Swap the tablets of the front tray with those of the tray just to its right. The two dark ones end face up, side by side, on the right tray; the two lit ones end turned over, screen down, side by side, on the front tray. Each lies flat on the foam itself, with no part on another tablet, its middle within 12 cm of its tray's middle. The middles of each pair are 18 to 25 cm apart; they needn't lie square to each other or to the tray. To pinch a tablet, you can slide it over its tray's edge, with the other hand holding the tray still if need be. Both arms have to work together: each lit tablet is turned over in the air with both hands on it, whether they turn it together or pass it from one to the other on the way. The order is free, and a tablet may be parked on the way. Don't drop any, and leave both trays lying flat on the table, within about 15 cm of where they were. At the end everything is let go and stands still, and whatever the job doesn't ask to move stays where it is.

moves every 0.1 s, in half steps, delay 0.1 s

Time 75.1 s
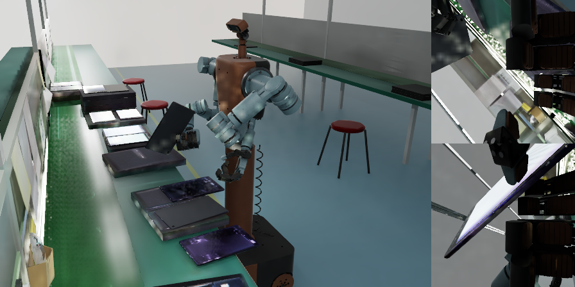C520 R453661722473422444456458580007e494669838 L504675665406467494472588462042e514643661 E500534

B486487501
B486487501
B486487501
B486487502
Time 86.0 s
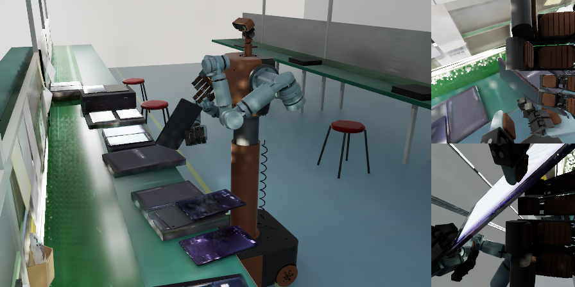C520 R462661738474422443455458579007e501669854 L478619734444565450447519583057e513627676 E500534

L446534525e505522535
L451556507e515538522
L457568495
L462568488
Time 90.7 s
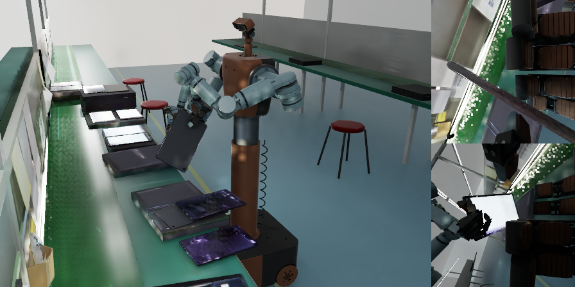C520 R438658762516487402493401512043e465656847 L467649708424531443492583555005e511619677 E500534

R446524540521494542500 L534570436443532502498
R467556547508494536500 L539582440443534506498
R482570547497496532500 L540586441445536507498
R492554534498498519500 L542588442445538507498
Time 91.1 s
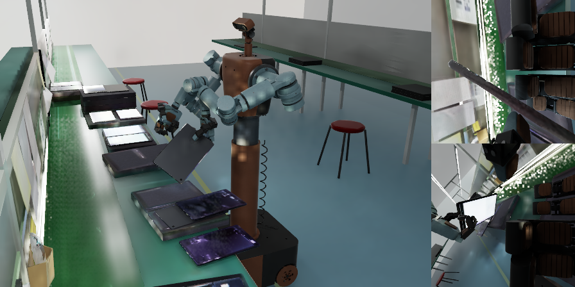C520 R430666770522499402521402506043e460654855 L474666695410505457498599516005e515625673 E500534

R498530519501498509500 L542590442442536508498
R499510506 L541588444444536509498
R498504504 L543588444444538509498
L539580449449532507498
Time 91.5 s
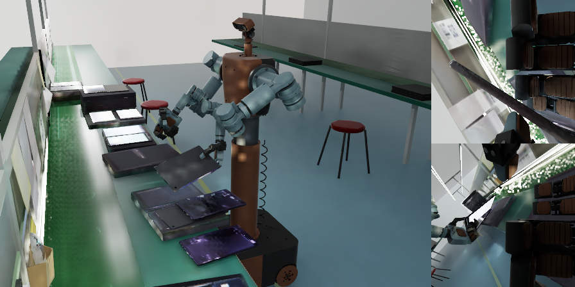C520 R430670772523500403525403506043e463657863 L482685684402485488489596476005e521636669 E500534

L534572456454528506498
L521544472470518505498
L511518485487508501498
L501504492494502499498
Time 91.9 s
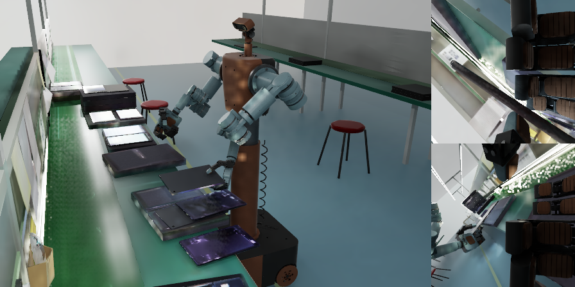C520 R430670772523500403525403506043e463657863 L488696678402482505481589458005e526643668 E500534

L500498496
L499496497
L499498497
L500498496
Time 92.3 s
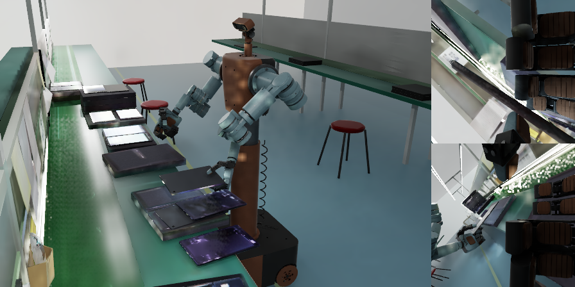C520 R430670772523500403525403506043e463657863 L488696677402483505482588457005e527643669 E500534

L498496495
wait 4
L498504499
L496508498
L491526496494500498498
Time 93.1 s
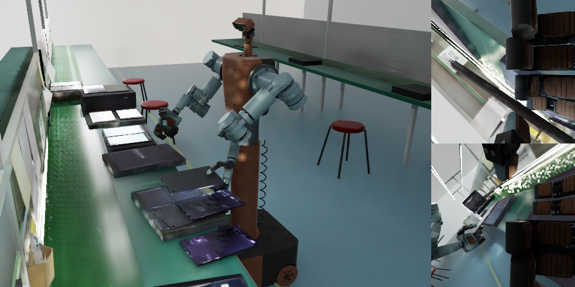C520 R430670772523500403525403506043e462657863 L487696676402482505482588456005e527643669 E500534

L483540493491498496498
L487540495493498497498
L491536496
L494522498
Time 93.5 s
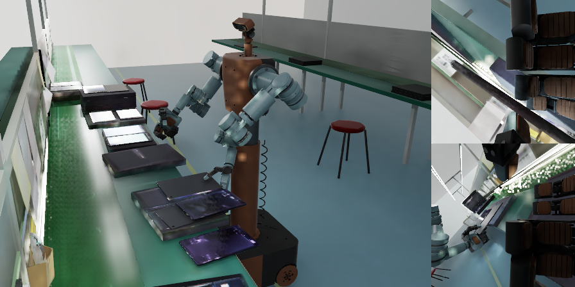C520 R430670772523500403525403506043e462657863 L484705675401484505484586452005e528645672 E500534

L498510499
hold
hold
hold
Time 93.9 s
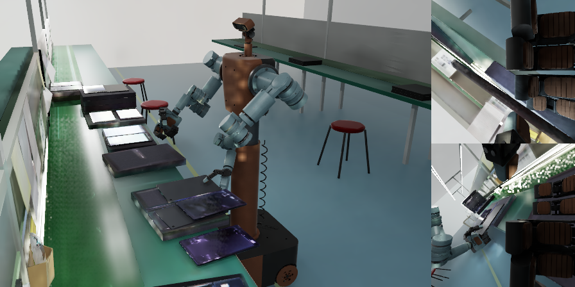C520 R430670772523500403525403506043e462657863 L484706675401484505484586452005e528646673 E500534

hold
L500500500501500498540
L500500500501500498540
L500500500500500500523
L500500500500500500505
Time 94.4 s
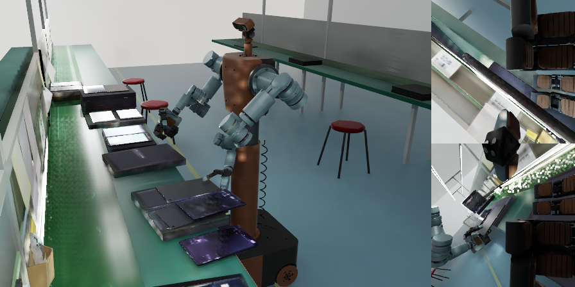C520 R430670772523500403525403506043e462657863 L484706675401485505484586452039e528646673 E500534

hold
hold
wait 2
L508500501
L514500504
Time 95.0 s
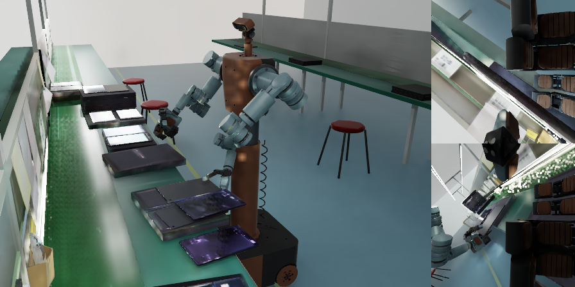C520 R430670772523500403525403506043e463657863 L484706675401484505484586452040e529647673 E500534

L550500515
L583500525
L586498537503498503500
L580490543508494508500
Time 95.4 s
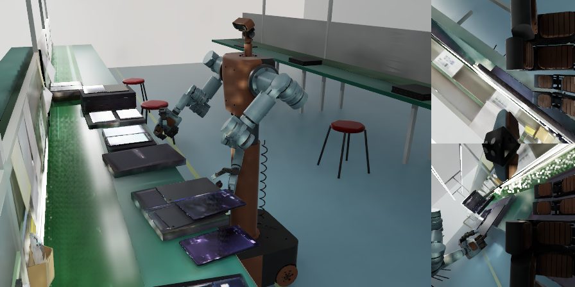C520 R430670772523500403525403506043e463657863 L498705679402482503483586452042e532650675 E500534

L537478546516488518500
L494468545521484526500
L462476517514488517500
L447488492506494507500
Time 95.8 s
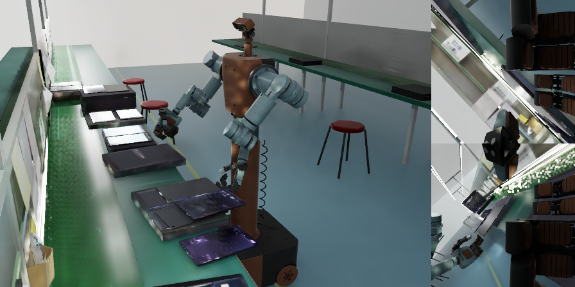C520 R430670772523500403525403506043e462657863 L500700688405469491475589461043e533652679 E500534

L439492474
L437496469
L439498465
L443498469
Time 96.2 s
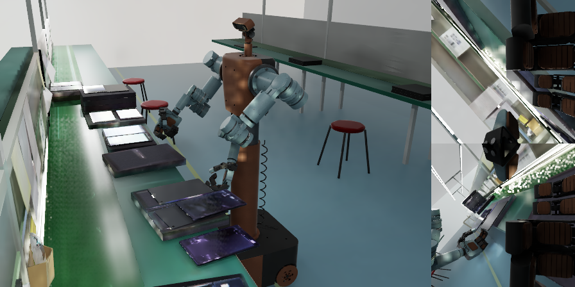C520 R430670772523500403525403506043e462657863 L487699682406468490475589461041e529648677 E500534

L465502481
L487506490500502500500
L525532508502504494500
L558558523503506493500
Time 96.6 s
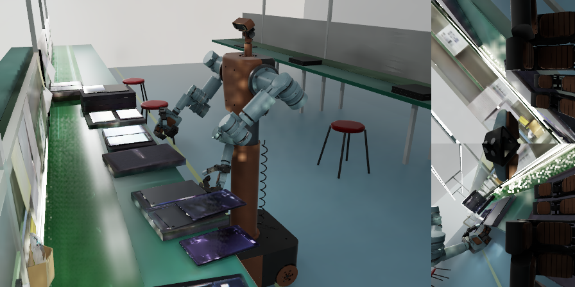C520 R430670772523500403525403506043e462657863 L484702680405469491474589462040e530648675 E500534

L577572529502508490500e550550515
L584576527501508487500
L584544492501502492500
L577510457
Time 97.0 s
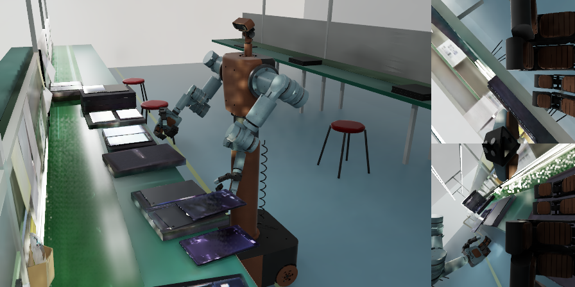C520 R430670772523500403525403506043e462657863 L501715683403476494479591464041e538655674 E500534

L574486427498494504500
L571470411498492506500
L569466404498492506500
L570464402498490506500e548482412
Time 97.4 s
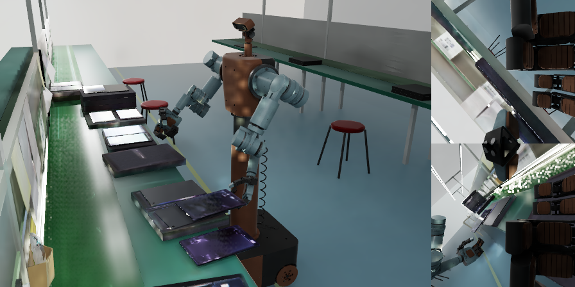C520 R430670772523500403525403506043e462657863 L517710665405472489477590462041e546655660 E500534

L566468411498492504500e552480420
L564470416498492504500
L540480447
L517490475499498502500
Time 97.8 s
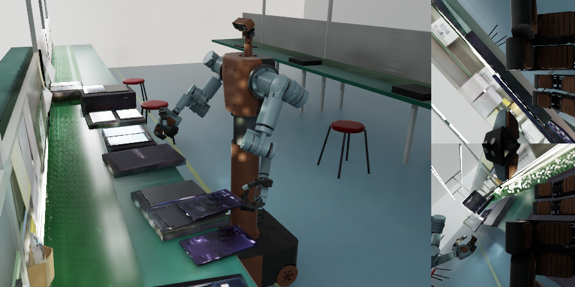C520 R430670772523500403525403506043e462657863 L530704648406469485478588459041e553651647 E500534

L507496490
hold
hold
hold
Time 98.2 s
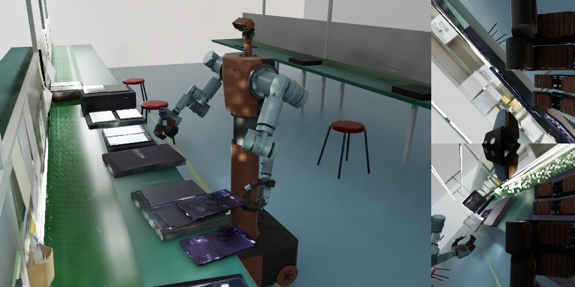C520 R430670772523500403525403506043e462657863 L530704648407468484477588459041e554650645 E500534

hold
L494500498
L491500496
L470500483
L452500471
L440498461
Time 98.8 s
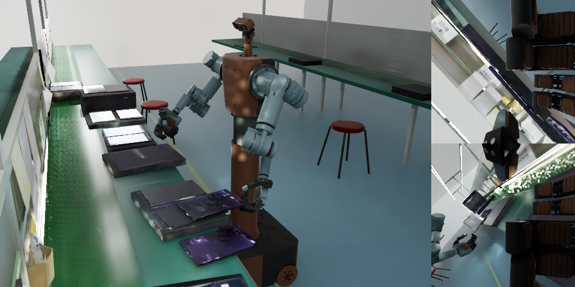C520 R430670772523500403525403506043e462657863 L524704645407468484476589460041e552647643 E500534

L436498457
L439496461
L443496465
L466498477
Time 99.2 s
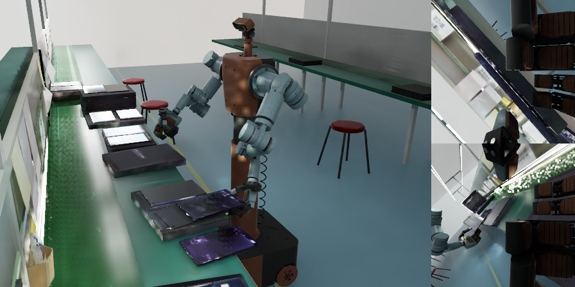C520 R430670772523500403525403506043e462657863 L511704637407468485476588460041e549641639 E500534

L484498487e505496493
L495500496
L501500498
hold
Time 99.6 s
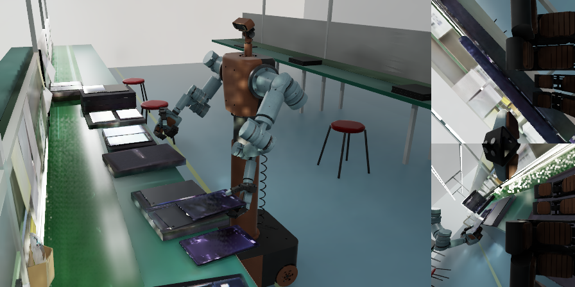C520 R430670772523500403525403506043e462657863 L509704635407468484476588459041e549640638 E500534

hold
L500500500500500500460
L500500500500500500460
L500500500500500500493
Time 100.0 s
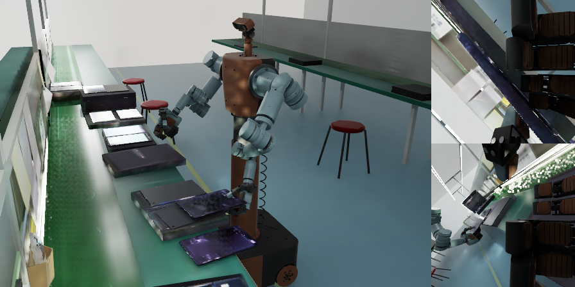C520 R430670772523500403525403506043e462657863 L509704635407468485476588460009e549640638 E500534

L500500500500500500495
L500500500500500500495
L500500500500500500495
L502496501
L501492503
L507472509501500498495
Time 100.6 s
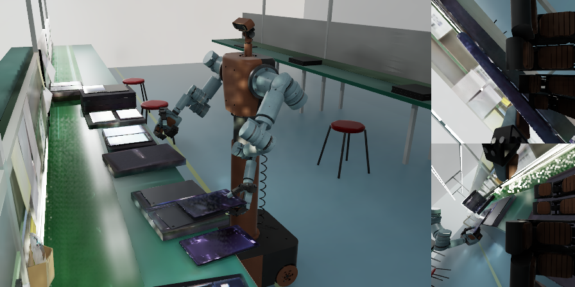C520 R430670772523500403525403506043e462657863 L509703636406468484477589460009e549638637 E500534

L512452514502502496495
L487428529507510488495
L464412543511518479495
L443400552515522474495
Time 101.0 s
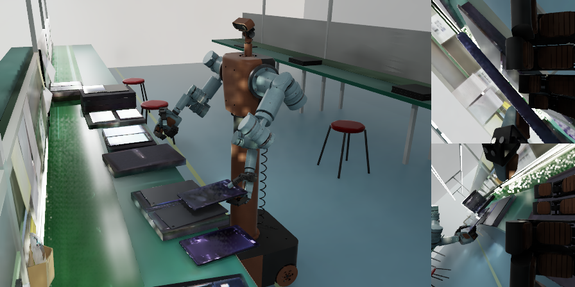C520 R430670772523500403525403506043e462657863 L508690642403480490484593466009e545631635 E500534

L428396556518524468495
L427410558515524474495e472448499
L426416562514522482495e472474510
L436452573509518495495
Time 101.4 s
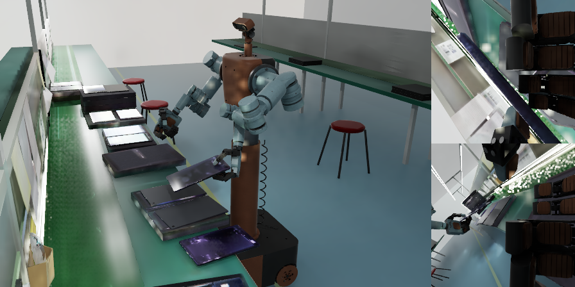C520 R430670772523500403525403506043e462657863 L493671655400502508500598479009e536620635 E500534

L437480586503518508495
L440498594499518513495e453542565
L442502595498518514495e461550570
L446506596501518513495
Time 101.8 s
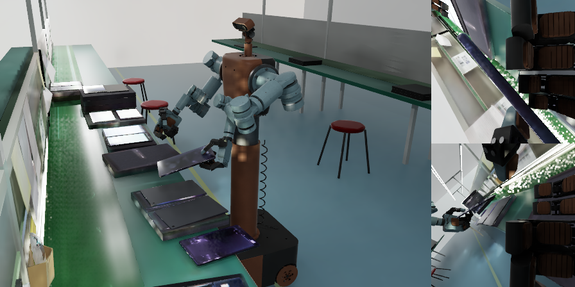C520 R430670772523500403525403506043e462657863 L480668674402493521489597479009e527623646 E500534

L444504596500518515495
R501500498 L441504597498518514495
L442504595498518514495e480530567
R508504477 L442502595498518514495e488532564
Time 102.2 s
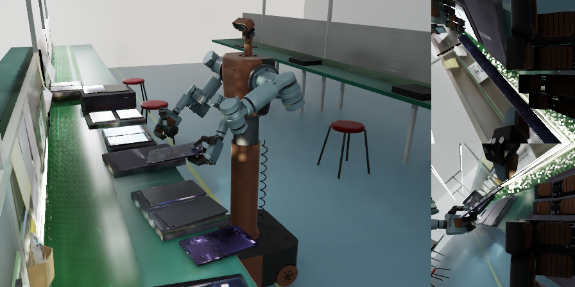C520 R430670772523500403525403506043e463657861 L466669693408483534475595480009e521628661 E500534

R513508455 L443504593500516515495
R521510431 L440504594500518515495
R525510417 L440504594498518514495
R518506442 L446502586498516514495e498520560
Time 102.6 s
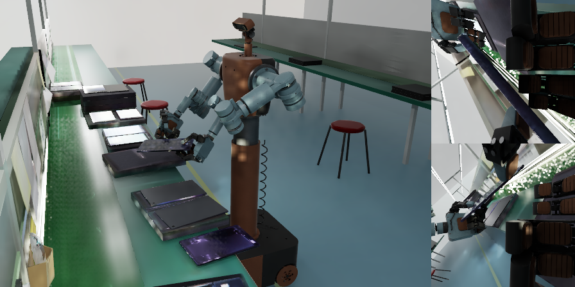C520 R434673759523500403525403506043e464657854 L453670714415473546462591483009e518632674 E500534

R508502471 L451502579499514513495e502520555
R503500488 L472504545499506506495
R502500496 L487500520499504502495
L494500508
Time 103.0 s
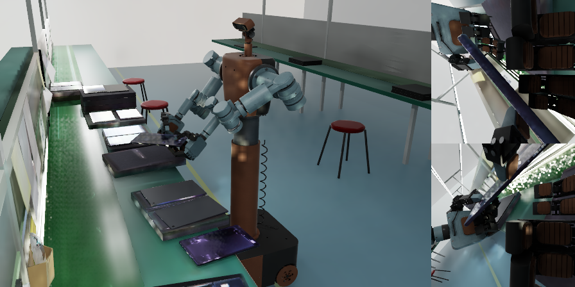C520 R435673756523500403525403506043e465656849 L447670725420469552456589486009e518634682 E500534

hold
hold
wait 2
R501500494
R498498488
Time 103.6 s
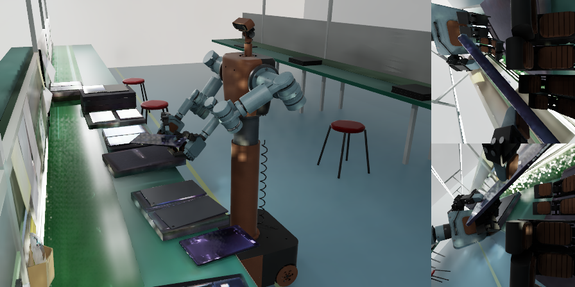C520 R435673755523500403525403506043e465655847 L446671724420470552457589485009e518634682 E500534

R493498465
R490498441
R491496435
R489496434497498501500
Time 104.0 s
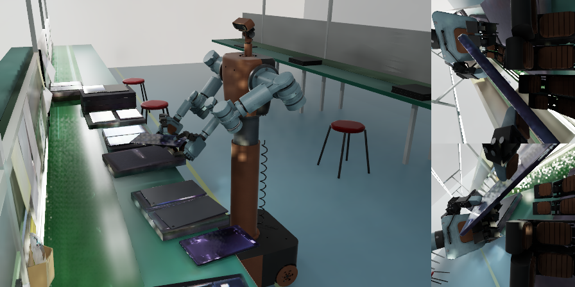C520 R433673745523500403525403506043e464653841 L446671725420470552457589485009e518634682 E500534

R492496457
R497498481
R499498491
hold
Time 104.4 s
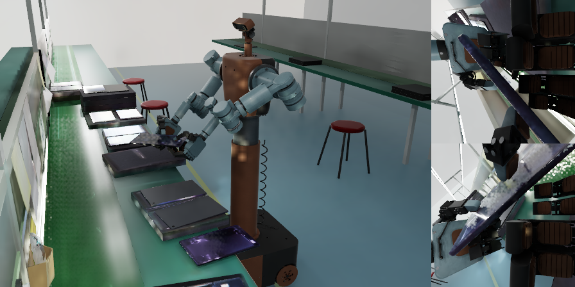C520 R432672739523499403525403507043e464650836 L446671725420470552457589485009e518634682 E500534

hold
hold
R502500501500500500460
R500500500500500500460
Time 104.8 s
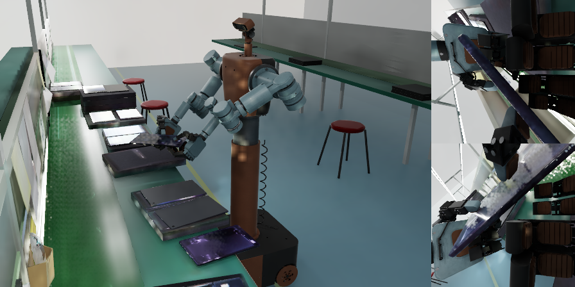C520 R432672739523499403525403507008e464650836 L446671725420470552457589485009e518634682 E500534

R500500500500500500495
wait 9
B501504505
B503509509
B505513514
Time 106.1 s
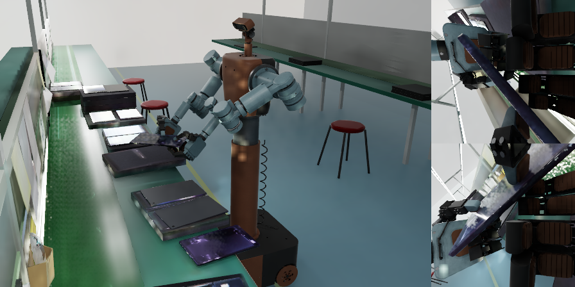C520 R432672739524499403525403507006e464650835 L446671724420470552457589485009e518634681 E500534

B506517514
B507518517
B507518518
B507518517
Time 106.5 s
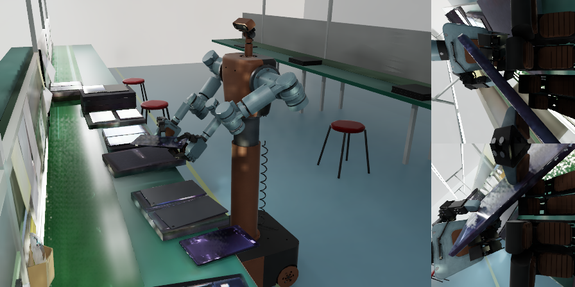C520 R433672731526499404525403508006e463650829 L448671717419470550457589484009e521634677 E500534

B507518517
B507518518
B507517518
B507517518
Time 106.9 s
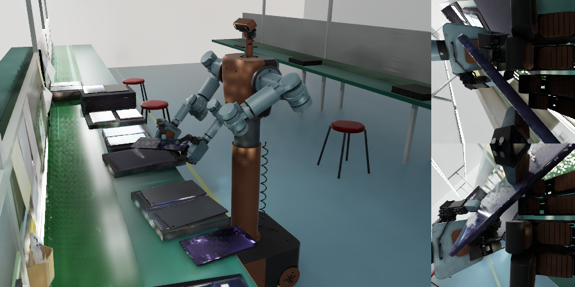C520 R435672723530499405525403509006e462650822 L451671709417470547458589483009e524634672 E500534

B507517518
B507517518
B507518517
B507518518
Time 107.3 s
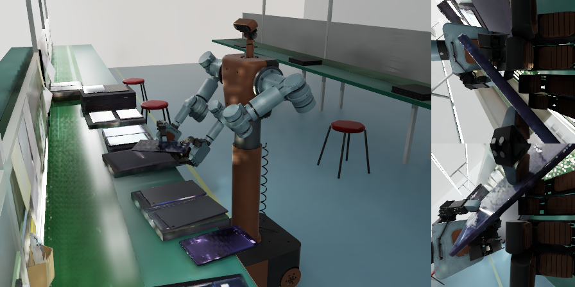C520 R437672715533499406524403509006e460650814 L453671701416470544458589481009e528634667 E500534

B507518518
B505513513
B503508508
hold
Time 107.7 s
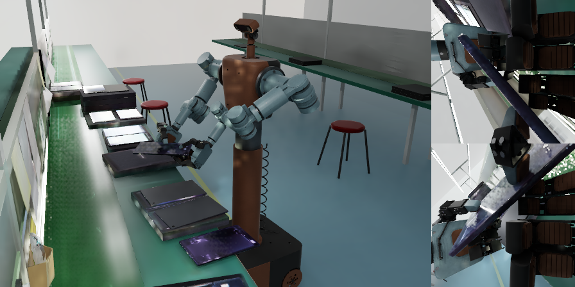C520 R439672707536499407524403510006e460650808 L456671695414470542459589480009e531634663 E500534

hold
hold
hold
L500500500500500500539
L501500498500500500539
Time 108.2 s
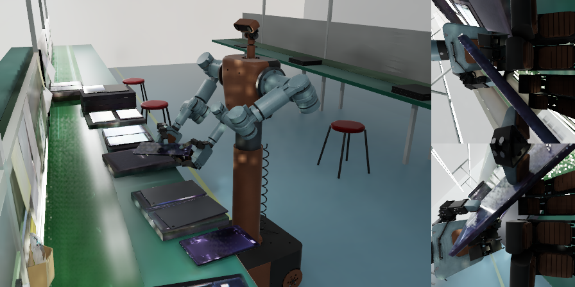C520 R439672707536499407524403510006e459650808 L456671695414470541459589480020e532634662 E500534

L500500500500500500522
hold
hold
hold
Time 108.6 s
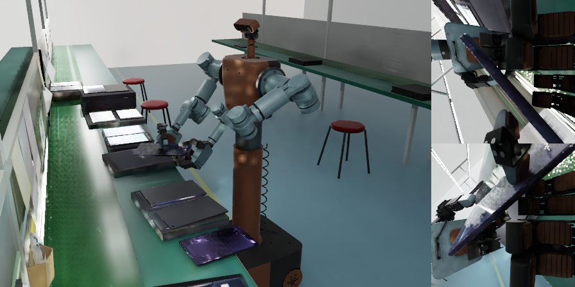C520 R439673707536500407524403510006e459650808 L456670695414469542458589480040e532634661 E500534

hold
R496500500 L503500499
R490500501 L505500499
R461500503 L525504494503500499500
R436498506 L543508490506502497500
R443500529499506502498 L573524471519506483500
R463502548499510502498 L595538454531508474500
